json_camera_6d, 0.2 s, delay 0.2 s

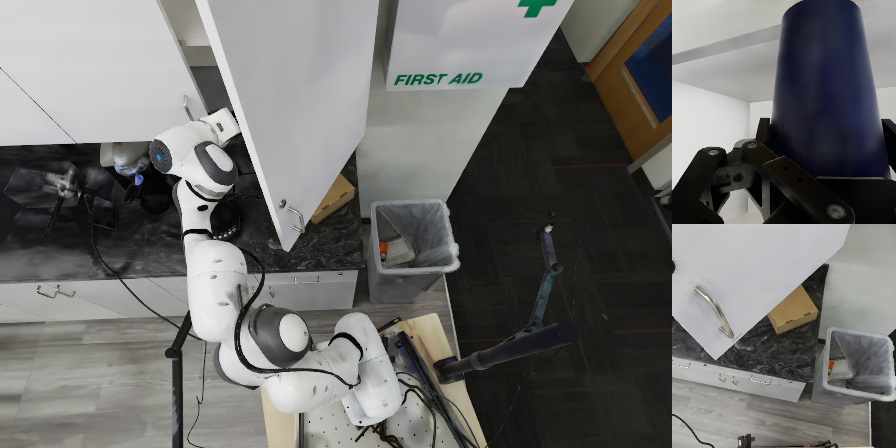R -241 -303 1009, 36 -48 80, -90 -39 18, 78. Camera 1356, 0 -44 -90
{"arm": {"position": [-0.241, -0.303, 1.009], "rotation": [-0.228, 0.788, 0.572, -0.904, -0.389, 0.176], "gripper": 0.078}}

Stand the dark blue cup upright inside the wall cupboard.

{"arm": {"position": [-0.244, -0.369, 1.039], "rotation": [-0.229, 0.811, 0.538, -0.907, -0.378, 0.183], "gripper": 0.037}}
